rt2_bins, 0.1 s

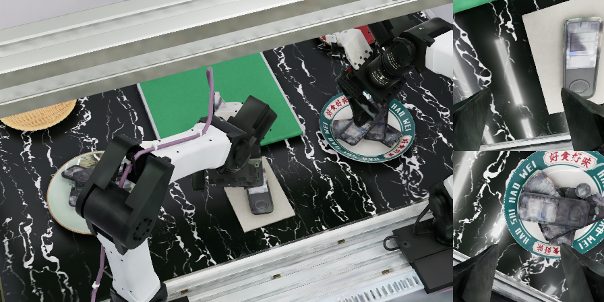R 247 -235 142, 38 24 -89, 55 -84 0, 64. L 215 73 75, 50 -7 -86, -22 -97 -5, 78. Camera -522 323 1198, 57 -20 -80, -33 -94 0

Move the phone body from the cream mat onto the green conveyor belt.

0 129 122 127 129 123 103 66 125 119 122 128 128 127 26
